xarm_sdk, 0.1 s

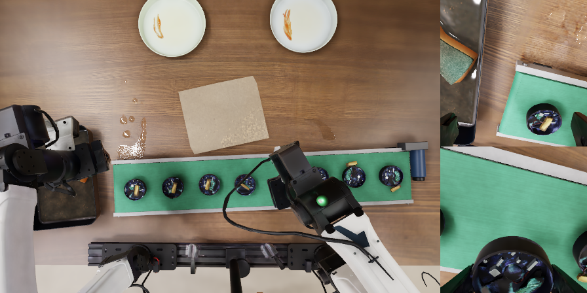R 202 -131 85, -2 -1 -100, 29 -96 0, 56. L 256 333 138, -1 0 -100, 31 -95 0, 82. Camera 288 32 749, 1 0 -100, 0 -100 0
right.set_servo_cartesian([201.6, -130.8, 85.4, 179.8, 1.1, 16.7])
right.set_gripper_position(505)
left.set_servo_cartesian([255.9, 333.1, 137.6, 180.0, 0.7, 18.2])
left.set_gripper_position(740)

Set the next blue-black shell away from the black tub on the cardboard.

right.set_servo_cartesian([237.4, -119.1, 113.4, 179.9, -0.5, 16.2])
right.set_gripper_position(406)
left.set_servo_cartesian([255.9, 333.1, 137.5, 180.0, 0.7, 18.1])
left.set_gripper_position(750)
